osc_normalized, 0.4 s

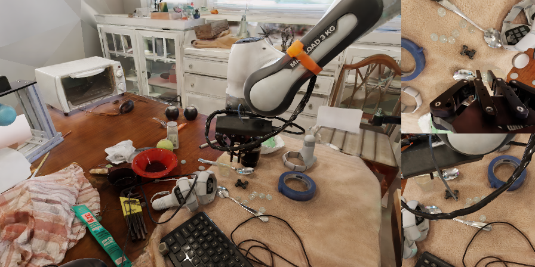R 573 -9 99, 2 -2 -100, 93 37 1, 18. Camera 362 541 538, 45 -73 -52, -85 -52 0

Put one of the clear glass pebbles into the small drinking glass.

[0.100, -0.029, -0.029, 0.005, -0.002, -0.040, 1.00]
